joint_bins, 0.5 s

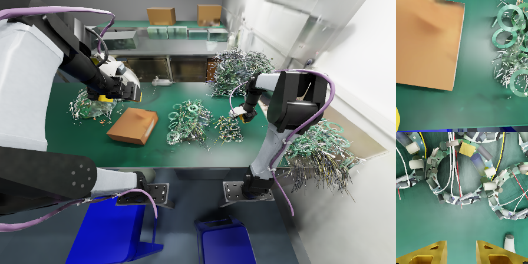R joints -8 112 87 -65 1 -114, 364 -286 72, 0 -2 -100, 96 28 0, 17. L joints 12 77 97 -84 7 12, 271 264 297, 44 -3 -90, -4 -100 1, 93. Camera -85 -1 552, 61 -2 -80, -3 -100 1

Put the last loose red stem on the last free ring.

103 138 139 135 143 123 73 128 128 128 128 128 128 255
